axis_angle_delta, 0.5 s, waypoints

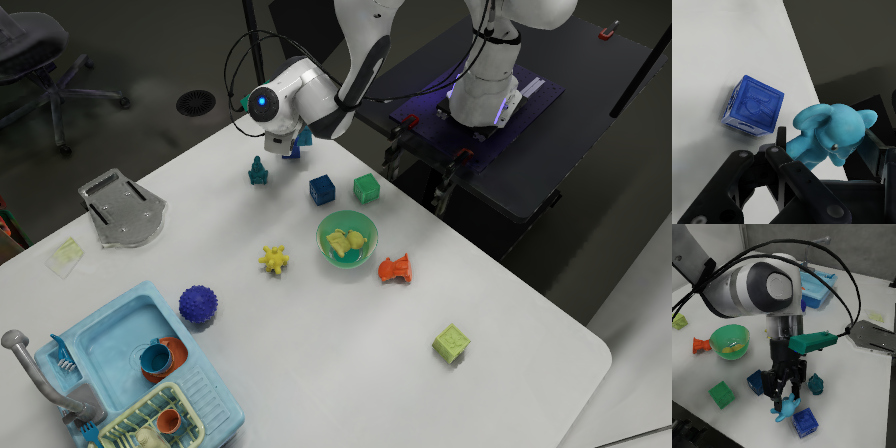R 372 -302 134, -56 -32 -77, -82 36 44, 63. Camera 948 384 989, -40 -39 -83, -70 71 0

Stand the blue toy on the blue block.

position: 1.5 -3.8 1.2; rotation: -0.75 0.63 0.19 22.3; gripper: 2.3
